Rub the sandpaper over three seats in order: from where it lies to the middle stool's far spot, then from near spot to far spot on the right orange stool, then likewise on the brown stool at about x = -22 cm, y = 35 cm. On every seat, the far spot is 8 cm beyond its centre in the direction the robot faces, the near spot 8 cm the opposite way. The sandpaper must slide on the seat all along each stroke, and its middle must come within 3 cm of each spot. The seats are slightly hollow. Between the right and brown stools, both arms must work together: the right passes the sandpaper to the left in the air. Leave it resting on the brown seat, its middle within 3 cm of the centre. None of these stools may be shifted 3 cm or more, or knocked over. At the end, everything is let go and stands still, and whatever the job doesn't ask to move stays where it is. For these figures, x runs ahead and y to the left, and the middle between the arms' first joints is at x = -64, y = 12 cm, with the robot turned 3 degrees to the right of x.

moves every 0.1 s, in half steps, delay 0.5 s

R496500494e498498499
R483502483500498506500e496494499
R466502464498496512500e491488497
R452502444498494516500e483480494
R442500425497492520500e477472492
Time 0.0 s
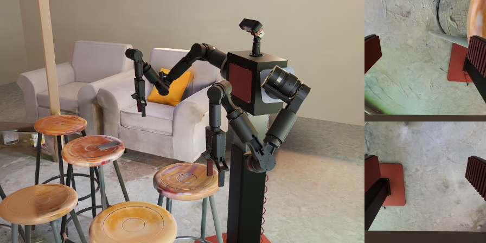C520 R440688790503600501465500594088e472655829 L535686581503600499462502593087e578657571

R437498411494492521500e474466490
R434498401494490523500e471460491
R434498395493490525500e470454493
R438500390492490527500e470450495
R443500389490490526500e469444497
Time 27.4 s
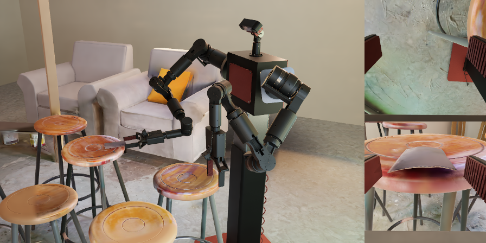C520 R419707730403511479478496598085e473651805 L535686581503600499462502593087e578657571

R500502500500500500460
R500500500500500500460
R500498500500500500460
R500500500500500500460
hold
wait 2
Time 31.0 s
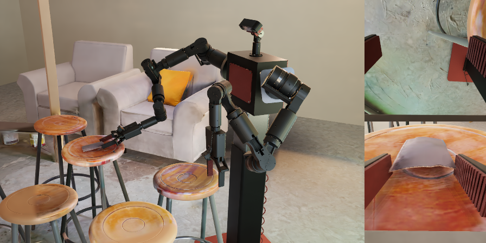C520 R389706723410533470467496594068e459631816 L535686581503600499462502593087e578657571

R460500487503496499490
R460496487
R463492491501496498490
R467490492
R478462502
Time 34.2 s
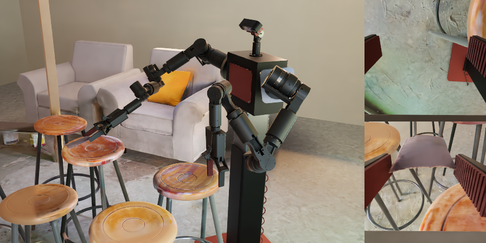C520 R383680681426542448447509584068e465642807 L535686581503600499462502593087e578657571

R427466575487510500490e542544490
R419478598489512500490e544542491
R418488617493514502490e541538492
R416502640493518502490e543536494
R420514658497520503490e542534496
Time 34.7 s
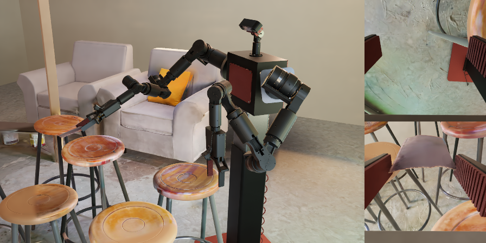C520 R374666682427539444446518582068e474654803 L535686581503600499462502593087e578657571

R427526674499524502490e541532498
R436534683501524503490e539528499
R447544694504524501490e539528499
R460552701506526500490e538524501
R473554699508524501490e535522502
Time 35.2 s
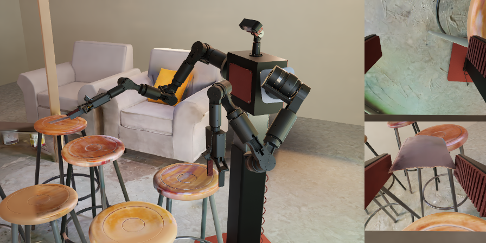C520 R353662711420534450455520587068e485664800 L535686581503600499462502593087e578657571

R487558696508524501490e535522504
R500556685509524499490e532518505
R511554672511522498490e528516506
R515548661509520499490e525514507
R520546642509518499490e524512505
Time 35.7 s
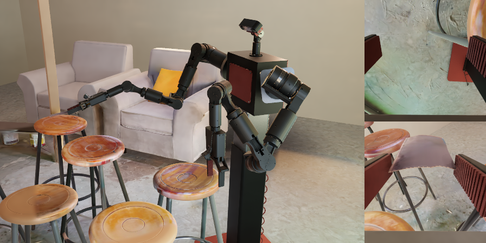C520 R339672759411533470473514595068e494671800 L535686581503600499462502593087e578657571

R524538620508514496490e518510504
R523532594508512496490e514506503
R517520570505508498490e510506502
R511512540503504499490e506504502
R503506514e504502501
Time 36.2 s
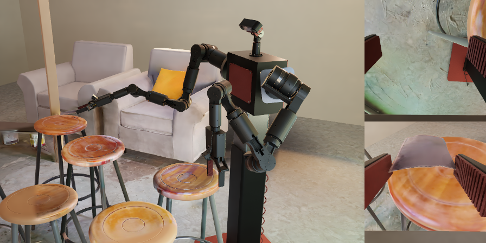C520 R340685804407535490491504600068e501675802 L535686581503600499462502593087e578657571

hold
hold
hold
hold
R496518505501502496490
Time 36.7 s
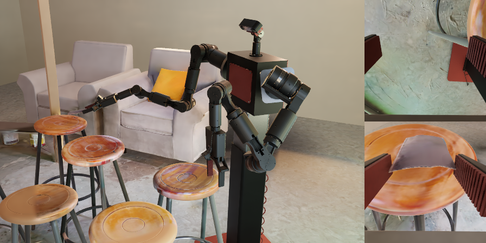C520 R344691822407537499498499600068e504676802 L535686581503600499462502593087e578657571

R493536508503502491490
R489544507503502492490e491504535
R487546506502502494490e496508552
R487538501504498495490
R485528501
R475514493500500496490
R467506486498500493490e464486523
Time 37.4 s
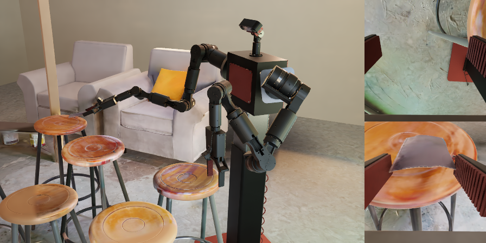C520 R343695823409540500500499600068e503676803 L535686581503600499462502593087e578657571

R464498482e463486531
R461498484503498497490
R462498482
R462498482498500499490
R460500481e466480517
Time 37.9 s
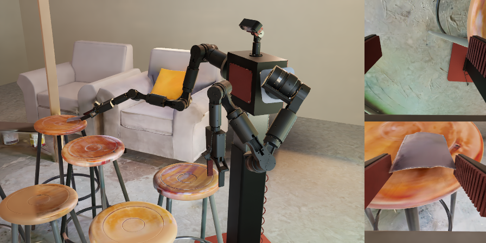C520 R339703823410544501501499600068e499675809 L535686581503600499462502593087e578657571

R460500481497500501490e465480519
R461498484
R462498482498500499490
R460498481
R460496481
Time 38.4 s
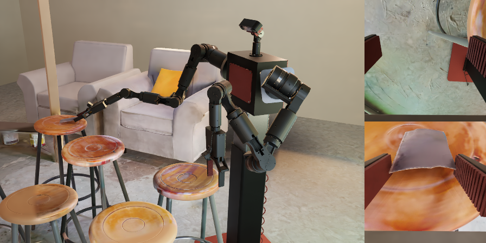C520 R329703819412547500500500600068e490671812 L535686581503600499462502593087e578657571

R460498481499500497490
R460498481
R459494483497500497490
R462494482
R462494482497500497490
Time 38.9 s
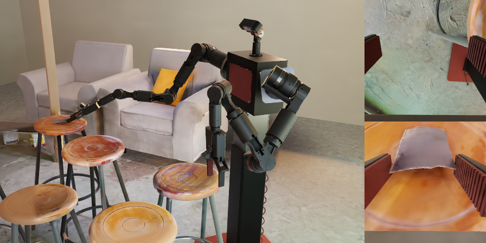C520 R319703815411547500500501600068e481664813 L535686581503600499462502593087e578657571

R464496482
R469494486501500496490
R473496486502500494490
R476494489502500494490
R480494490502500494490
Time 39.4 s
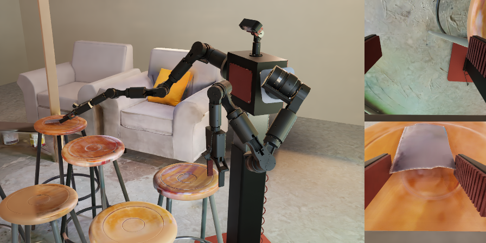C520 R309703810413549499500502600068e470653811 L535686581503600499462502593087e578657571

R484474492
R488454493
R502438482500496500490
R519430466
R522446470502496501490
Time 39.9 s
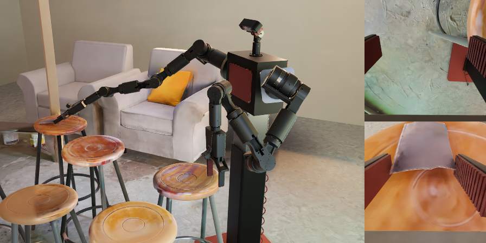C520 R302702806415552500501502600068e460640809 L535686581503600499462502593087e578657571

R517462477503494503490
R510482489
R503496497
hold
hold
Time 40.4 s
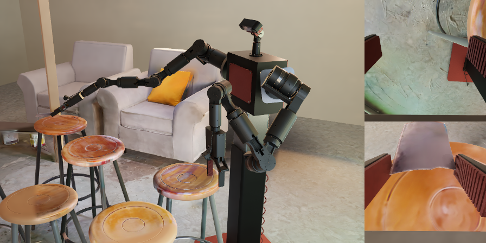C520 R302688801415553497498502600068e460639807 L535686581503600499462502593087e578657571

R512500485500496500490
R524498470500492500490
R545500446500486500490 Le517480470
R560500430499480502490 Le523472460
R582502405499474504490 L504500495
R597502387499470504490
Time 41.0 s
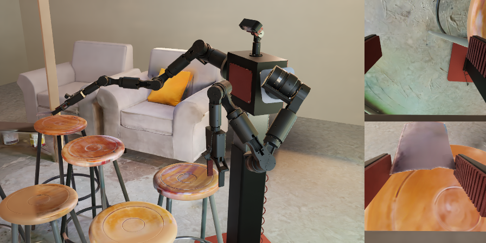C520 R305685798415553496496501600068e463644806 L535686581503600499462502593087e579657571

R609504372499464504490 Le522470463
R613500367497462503490 Le527462455
R614496365497464503490 L490496509501494498500
R615500363497462503490 L476494523501486496500
R616500366497462503490 L457490546505478493500
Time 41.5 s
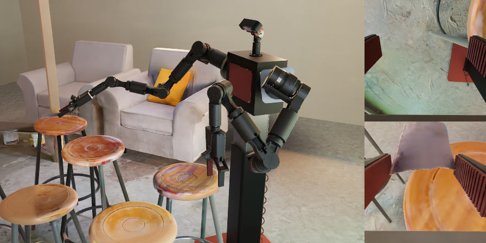C520 R319684781416551481479501598068e474656806 L534686580503600499462502593087e581654567

R621500368497462503490e550528493 L441486561507472492500e431462507
R628498373497462503490e549524495 L419480581510464491500e415452516
R629498381495462502490 L409476590510456489500
R636498386497460501490 L401474600513452488500
R638498393498462499490 L401476600515450488500
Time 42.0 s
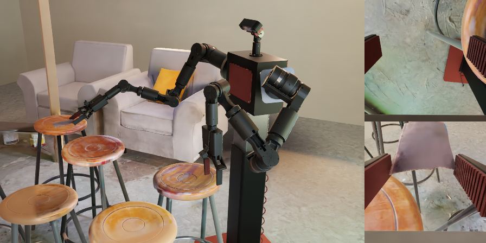C520 R348683746425547453447501585068e489669807 L531685583505600500455502589087e577650565

R646496398497462501490 L396474602515450493500e427456548
R651498404497460501490 L396474602517450494500e439456544
R656498413498460499490 L397474599517448494500
R655498421498462499490 L396474598518448496500
R656498424500462500490 L398476592518450498500
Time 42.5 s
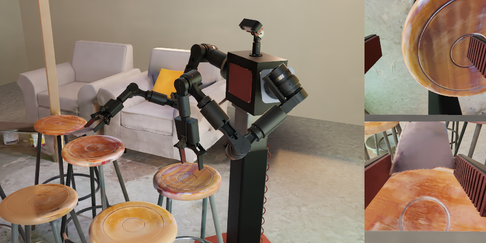C520 R381683715445544429421500561068e499674808 L510679605513598512424502566087e554643577

R659498427501462498490 L401476589518450498500
R651496432500462500490 L415478575517456500500
R637496440500466500490 L428482561514464503500
R612496450500474500490e515500478 L450500543510476502500
R590496459498478499490e512500479 L467516531508484501500
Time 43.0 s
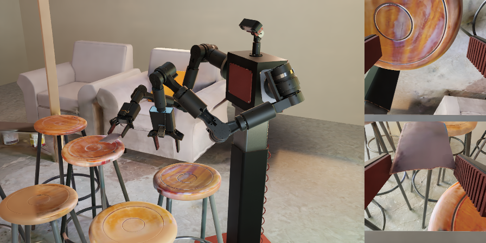C520 R421682692473543414404500529068e506677809 L484673631509595530403501526087e538634592

R562498472498486499490 L481524516504490501500
R539498482500490500490 L490528509504494501500
R519500490 L491518501504494500500
R503500497 L491506495503494499500
L492500493502494501500
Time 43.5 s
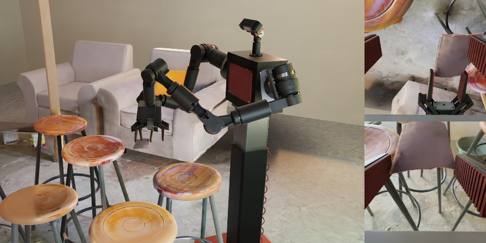C520 R456682677500543410400500500068e509678807 L467670649499591540400500497087e533631601

L491498495504494501500
L491500495504494501500
L492500493502494501500
L496500494
hold
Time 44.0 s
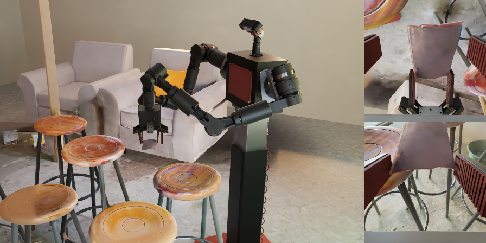C520 R463682673506543410400500494068e510677805 L466674651499591541400500496087e534633602

hold
hold
hold
hold
L492514505
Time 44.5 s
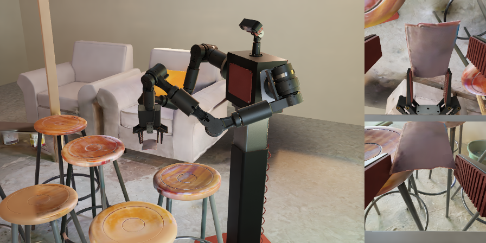C520 R463682673506543410400500494068e510677805 L465674651497591541400500494087e534633602

L486530510503500499500
L490534511
L496532511
L500528513
L500526511
L500514506500500500460
L499504502500500500460
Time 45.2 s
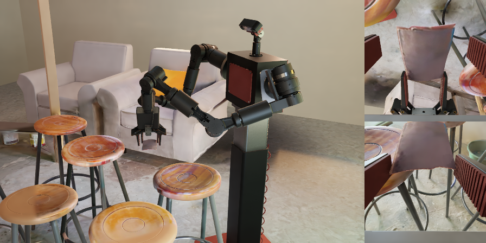C520 R463682673506543410400500494068e510677805 L463678652497590542400500493087e534634602

L500500500500500500460
L500500500500500500460
L500500500500500500460
L500500500500500500460
hold
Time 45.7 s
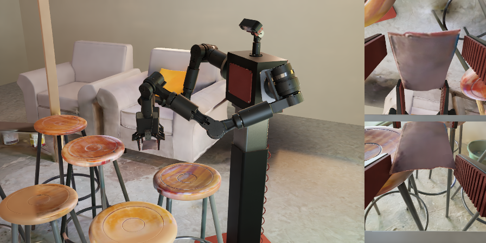C520 R462682673506543410400500494068e510677805 L463683654497590543400500493073e535636603

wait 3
R500500500500500500519
R500500500500500500519
R500500500500500500518
R500500500500500500508
hold
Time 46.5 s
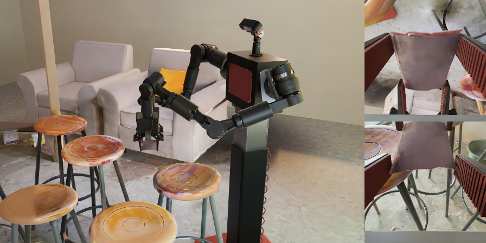C520 R462682673506543410400500494068e510677805 L463683654497590543400500493067e535636603

hold
hold
R499500521 L501498479
R497500542 L503496458
R484498567 L514494450498508499490
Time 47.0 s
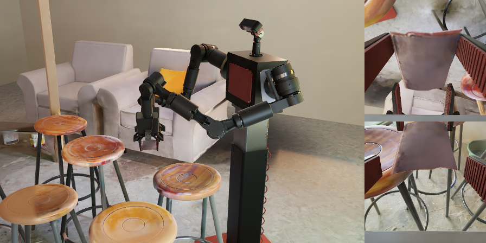C520 R462682673506543410400500494085e510677806 L463683654497590543400500494067e535636602

R473498579 L523494449498514499490
R447494574 L546496462498528499490
R428490563 L565500475498542499490
R437490545 L580502480496552499490
R455492528 L591502480496558500490
R478496513 L593500479496562500490
R492498504 L591502478496562500490
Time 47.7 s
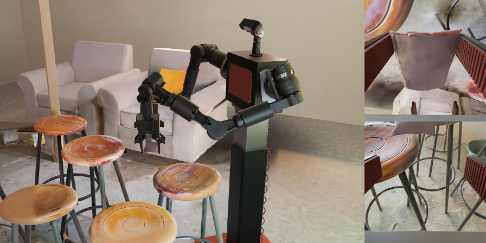C520 R459681686507543410400501493085e508678813 L467682644501591542400500503067e536635598

L593502479496562500490
L593502479495560502490
L582502481495552502490
L568502485497544501490
L550514491499530502490
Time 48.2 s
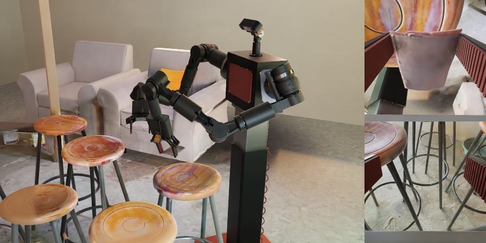C520 R448679695506543410400501493085e502676817 L489682639521592533415500553067e538637595

L536524496499518502490
L523530500498508499490
L514532503
L506520502e509504486
L502506501e504496489
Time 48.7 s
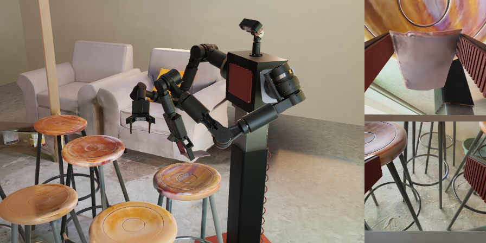C520 R448679695506543410400501493085e502676817 L509683634531594517449501586067e542641594

hold
hold
hold
L509518505499500504490
L516536508498500506490
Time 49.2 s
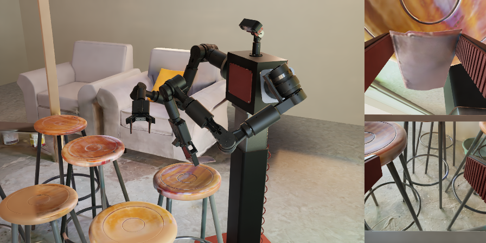C520 R448679695506543410400501493085e502676817 L514689634532594515454501589067e546645592

L524552511497500509490
L527560512496500511490
L524554509498502506490
L515544506
L502532501
L492522497501500498490
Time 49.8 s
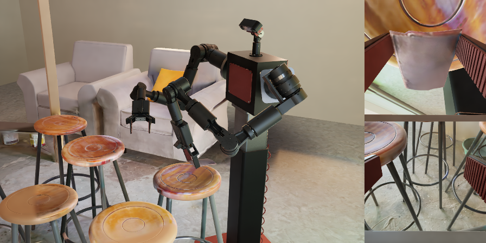C520 R448679695506543410400501493085e502676817 L515694635528595514454501589067e549648591

L478512490501500496490
L467506486500498494490
L461502484
L463500484496500499490
L463498484493500502490
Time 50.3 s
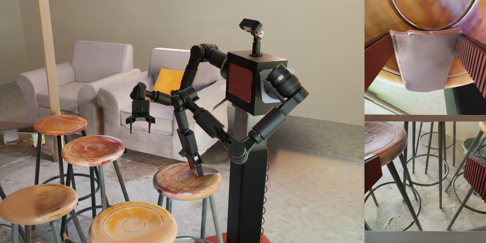C520 R448679695506543410400501493085e502676817 L519705637525596513455500589067e555654590

L465496485492500505490
L467496486491500507490
L466498488493500508490
L467498486494500511490
L467496486494500511490
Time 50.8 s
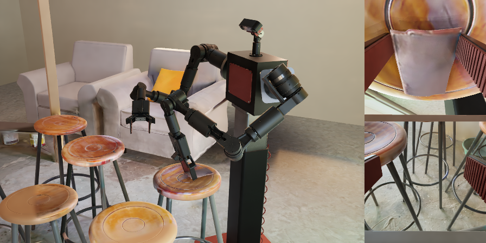C520 R448679695506543410400501493085e502676817 L511706633528595512454503589067e551650591

L467496486494502511490
L467496486492502510490
L467496486492500510490
L466496488494500511490
L467496486497500509490
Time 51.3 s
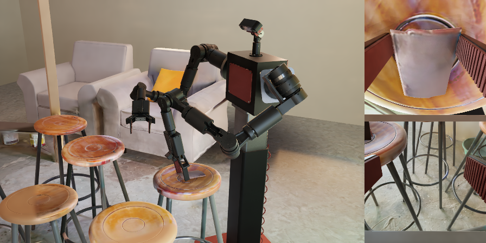C520 R448679695506543410400501493085e502676817 L502706630521598505454505589067e548647592

L467496486497500509490
L466496483497500509490
L463498484497502508490
L462498482
L462498482500498504490
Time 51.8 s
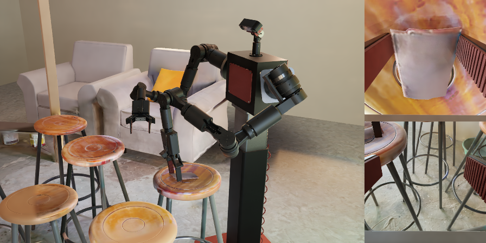C520 R448679695506543410400501493085e502676817 L493705626512599500455506589067e546645591

L465498485
L471496487500500504490
L502492501500500500490
L533490514
L559492526503500491490
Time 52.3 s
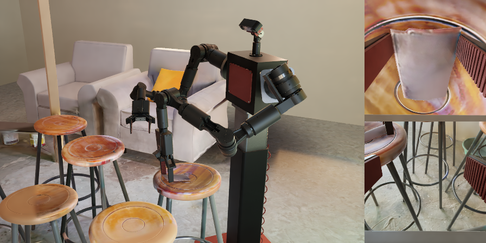C520 R448679695506543410400501493085e502676817 L484704622506600498455505589067e545642591

L576498532506500483490
L569508532507500481490
L559516526508500484490
L539522516506500489490
L518524509504500495490e511520510
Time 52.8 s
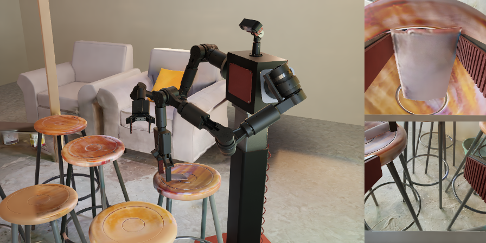C520 R448679695506543410400501493085e502676817 L484702622505600498454504589067e544641590

L508514503e505514508
L504506501
hold
hold
hold
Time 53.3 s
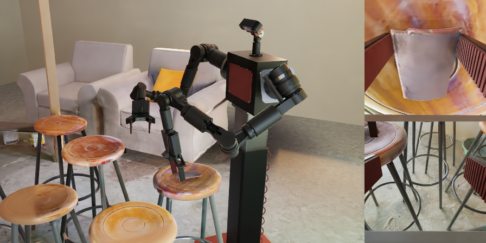C520 R448679695506543410400501493085e502676817 L498705628518598503454505589067e547645591

L500500500500500500519
L500500500500500500519
L500500500500500500518
L500500500500500500509
hold
hold
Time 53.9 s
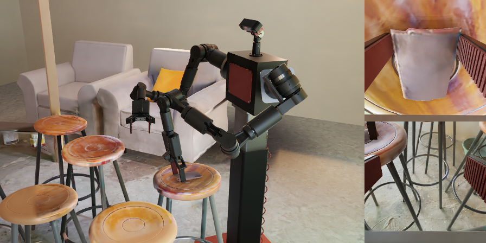C520 R448679695506543410400501493085e502676817 L499707628518598504454505589068e548647592

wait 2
L496482499
L494462498
L492432493
L494408487
L497404480
L500410477
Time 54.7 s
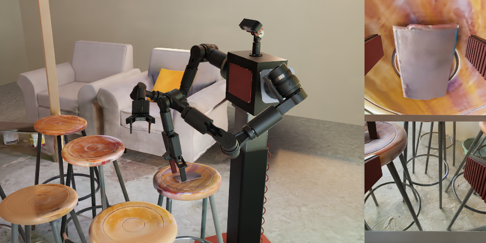C520 R448679695506543410400501493085e502676817 L499706628519598504454505588085e547646592

L500434483
L500454489
L500478496
L500494500
hold
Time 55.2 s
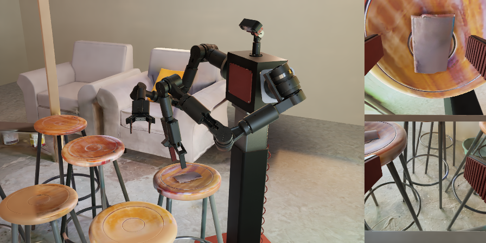C520 R448679695506543410400501493085e502676817 L499688625519598504454505589085e542640592

hold
hold
hold
hold
hold
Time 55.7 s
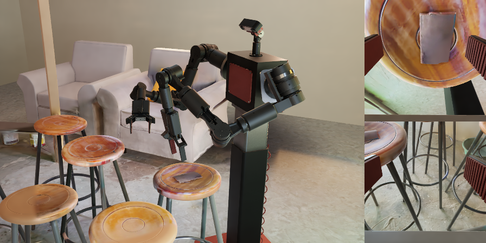C520 R448679695506543410400501493085e502676817 L499680623519598504454505589085e540635591

hold
hold
hold
hold
hold
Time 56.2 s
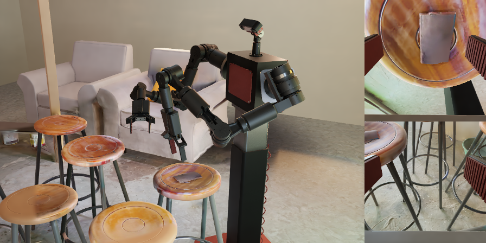C520 R448679695506543410400501493085e502676817 L499680623519598504454505589085e540635591

hold
hold
